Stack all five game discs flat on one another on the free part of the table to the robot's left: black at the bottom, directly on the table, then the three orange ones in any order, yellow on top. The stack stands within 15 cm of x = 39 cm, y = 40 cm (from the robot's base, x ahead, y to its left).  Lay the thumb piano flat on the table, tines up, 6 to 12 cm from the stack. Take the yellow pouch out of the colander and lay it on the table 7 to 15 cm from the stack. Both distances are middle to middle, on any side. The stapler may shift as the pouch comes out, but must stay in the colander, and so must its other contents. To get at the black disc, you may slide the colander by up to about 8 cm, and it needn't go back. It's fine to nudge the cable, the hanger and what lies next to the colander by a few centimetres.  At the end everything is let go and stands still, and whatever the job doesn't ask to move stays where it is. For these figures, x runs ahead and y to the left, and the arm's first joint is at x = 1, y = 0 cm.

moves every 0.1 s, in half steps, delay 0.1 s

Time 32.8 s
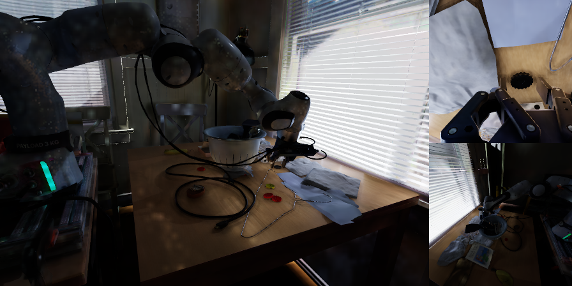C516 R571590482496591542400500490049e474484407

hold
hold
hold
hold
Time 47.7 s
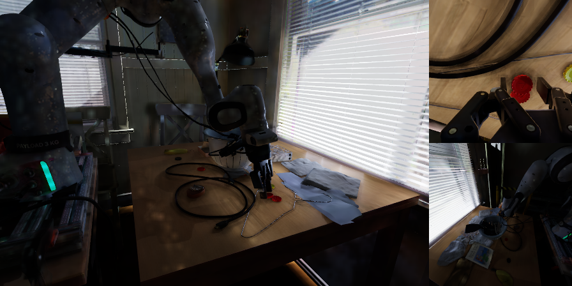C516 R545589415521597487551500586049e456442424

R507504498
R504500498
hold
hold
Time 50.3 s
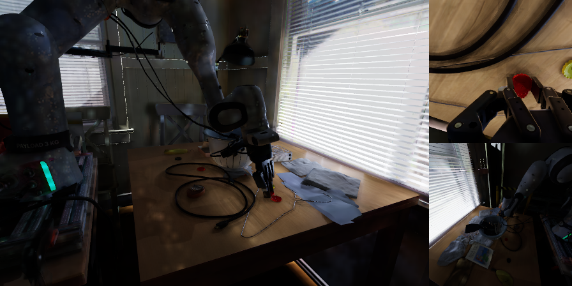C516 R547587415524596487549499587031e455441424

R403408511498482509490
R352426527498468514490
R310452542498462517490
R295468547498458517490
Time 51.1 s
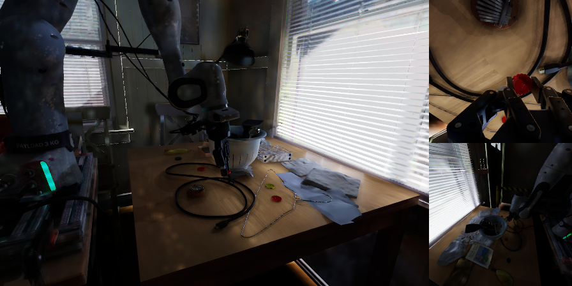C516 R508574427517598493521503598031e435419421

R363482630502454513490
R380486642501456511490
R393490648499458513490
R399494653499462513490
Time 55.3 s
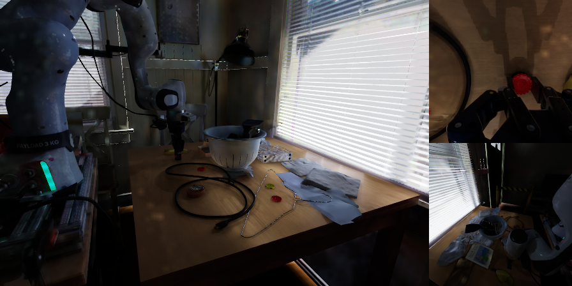C516 R457588504499600500457499590031e420432446

R500502500500500500518
R500502500500500500510
hold
hold
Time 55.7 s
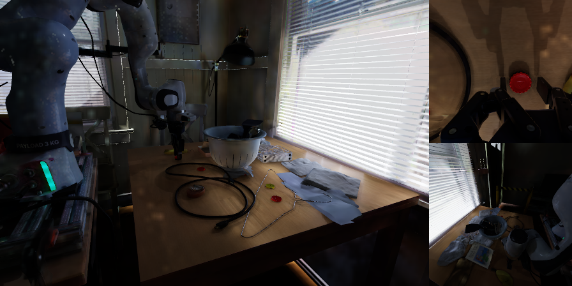C516 R457588504499600500457499590049e420432446

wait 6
R500484500
R501466498
R507436477500502500500
R512406455498506499500
R526410400497516500500
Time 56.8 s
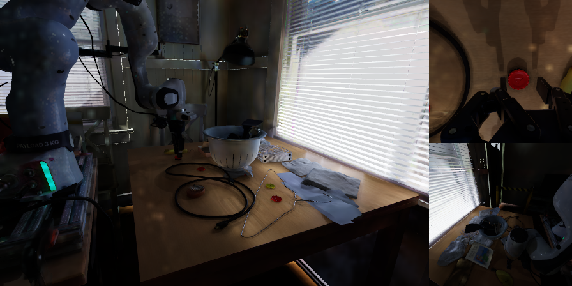C516 R459585504500600502457499590049e420429443

R534422352496526502500
R542442317495532503500
R549456307497536503500
R558466312500536503500
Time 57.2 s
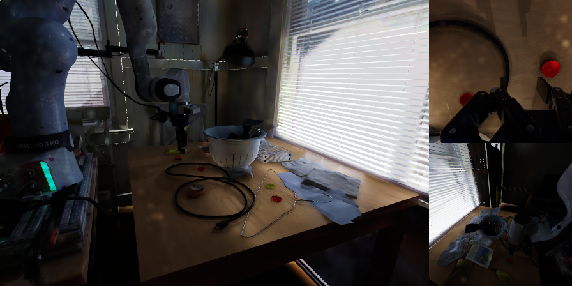C516 R466578486501600500468500595049e421421434

R561472320502534501500
R569474329502532501500
R576476336504530501500
R587478348504528501500
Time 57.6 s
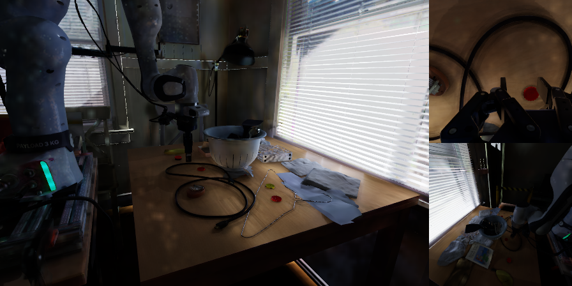C516 R477576459500600498488502599049e426416424

R596482353504528501500
R611484366503530500500
R623486376503532500500
R642488401504532501500
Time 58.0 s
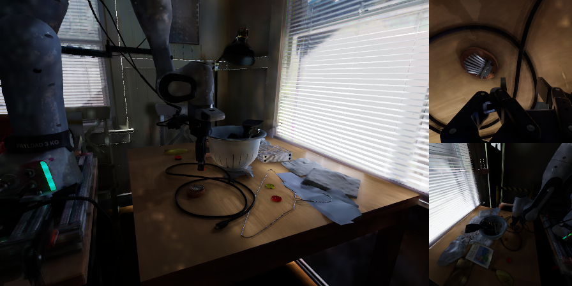C516 R493575436501600499505501600049e433415415

R654494417502530504500
R667502436500530506500
R676508449500530506500
R677516461500530506500
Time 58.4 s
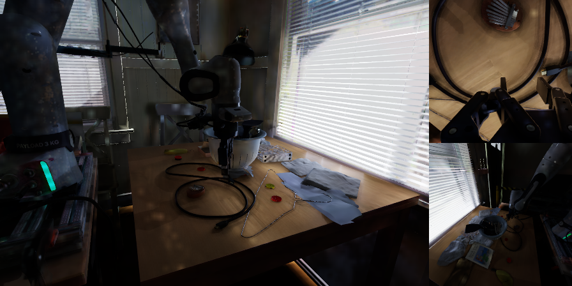C516 R515572421502600500523500597049e441418410

R676522468500530506500
R653536474500526506500
R631548481500522506500
R601562487500514506500
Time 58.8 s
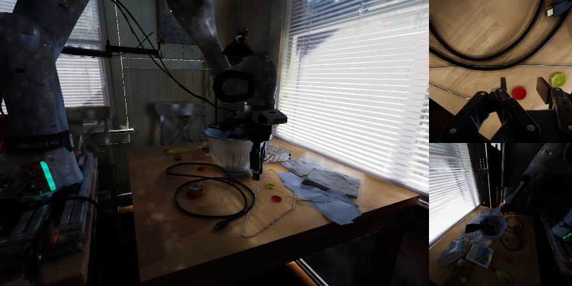C516 R538573414502600500536500593049e452428411

R582572494502508504500
R560562501503504505500
R540550509503502505500
R526530512505502504500
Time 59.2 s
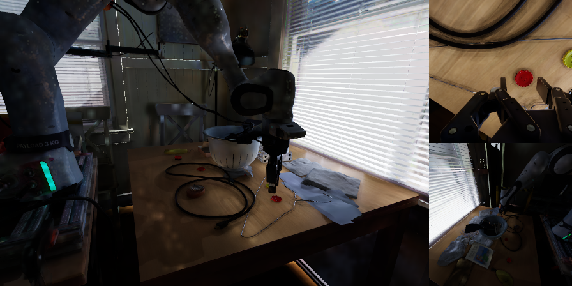C516 R549582410502600498540501591049e460438411

R517512517506500505500
R510502519506500505500
R508496518506500505500
R505496515506500505500
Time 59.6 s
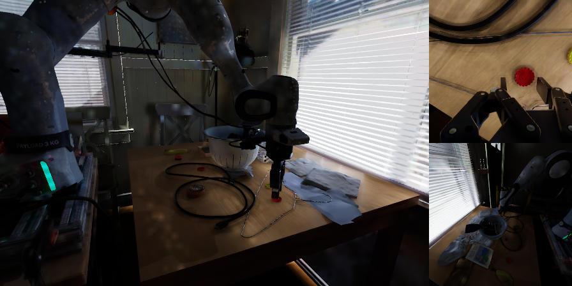C516 R552585410502600498541501591049e462442411

R503498515505500504500
R504500511
R502502507
R500502503
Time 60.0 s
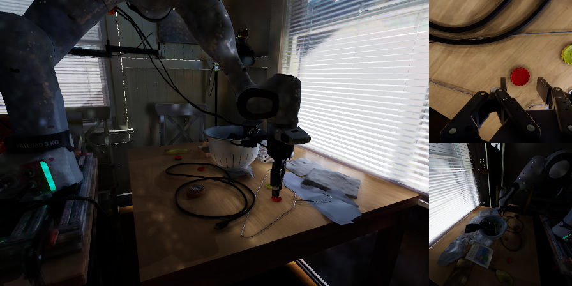C516 R552584412500600500542500591049e463442411

hold
hold
hold
hold
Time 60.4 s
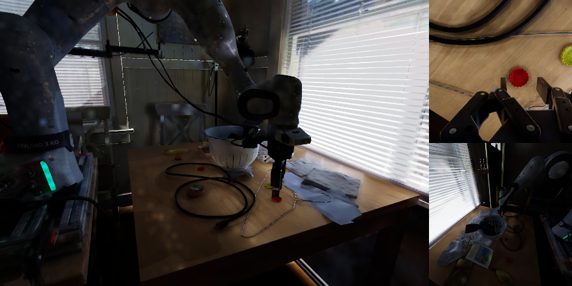C516 R552585412500600500541500591049e463443412

hold
R500508500
R500516500
R502522501
R503520500
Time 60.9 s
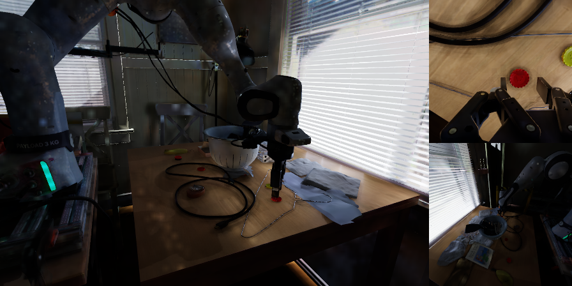C516 R552586412499600500541500591049e463443412

R504520501
R506520502
R507516504
R507518504
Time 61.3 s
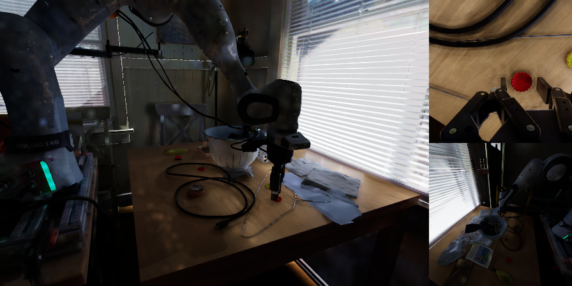C516 R551588412499600500540501591049e464445412

R507518504
R507514504
R509510502
R509506502
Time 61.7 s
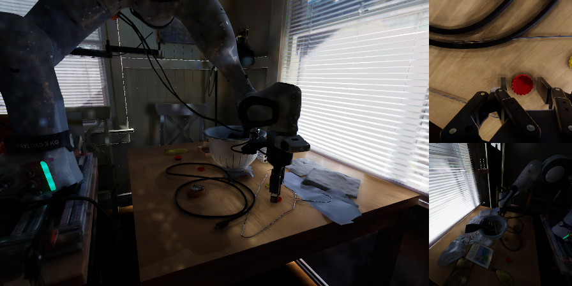C516 R551590412498600500540501591049e464446412

R509504502
R507504501
R507504501
R507504501
R506504500
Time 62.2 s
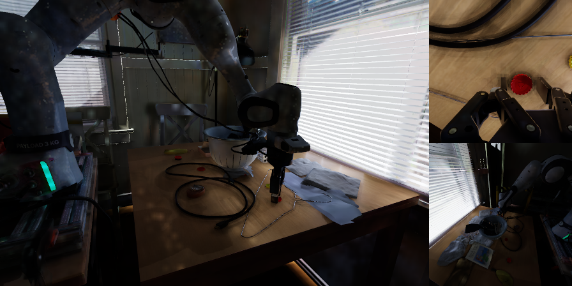C516 R552590412499600500540501592049e465447413

R501502498
hold
hold
hold
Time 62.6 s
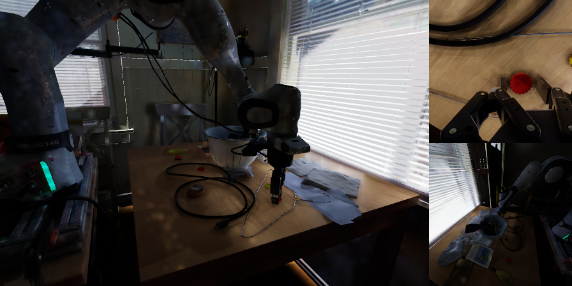C516 R552591412500600500541500591049e465447412

hold
hold
R497498500500500500460
R498498499500500500460
R497498500500500500460
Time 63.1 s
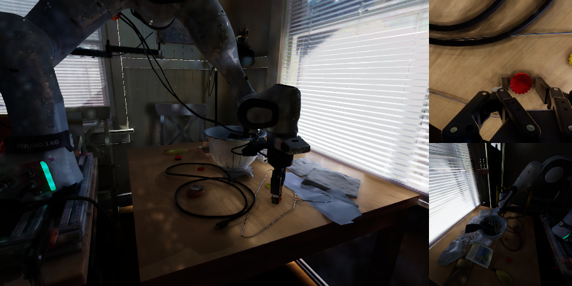C516 R552591412500600500541500591041e465447412

R494498500502500501465
R494496500502500501470
R494496500502500501470
R494496500502500501470
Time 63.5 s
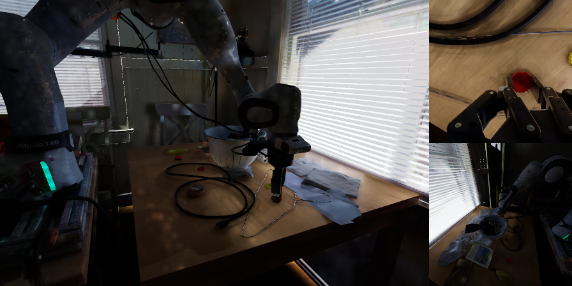C516 R553591412500600500541500591031e465447412

R494496500
R494496500
R494496500
R494496500
R493476499
R493454499
R471420506499498502490
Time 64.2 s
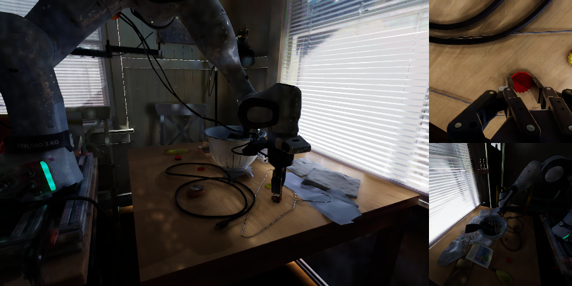C516 R553590412501600501541499591031e464446411

R448390511499494502490
R389396521497482503490
R339410530496472505490
R301434537493464505490
